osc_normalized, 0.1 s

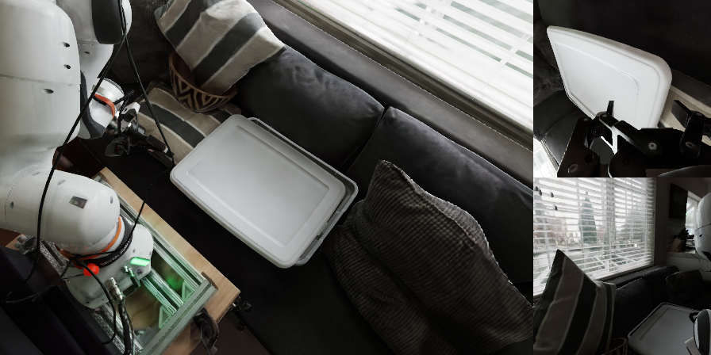R 281 221 230, 28 -63 -73, -12 73 -68, 87. Camera 110 -396 1119, 34 30 -89, 66 -75 0

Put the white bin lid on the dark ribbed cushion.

[-0.007, 0.014, -0.023, -0.013, -0.003, 0.001, -1.00]
